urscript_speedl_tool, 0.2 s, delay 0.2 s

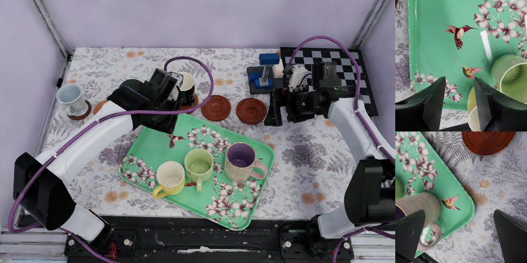R 223 792 510, -50 75 44, 86 33 40, 89. L -111 770 477, 17 85 50, 94 2 -35, 35. Camera 948, -2 86 51, 100 2 0

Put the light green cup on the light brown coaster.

speedl(in_tool([0.000, 0.000, 0.000, 0.00, 0.00, 0.00]), a=5) # right
rq_move(0) # right
speedl(in_tool([-0.017, 0.122, -0.008, -0.12, 0.01, 0.15]), a=5) # left
rq_move(152) # left
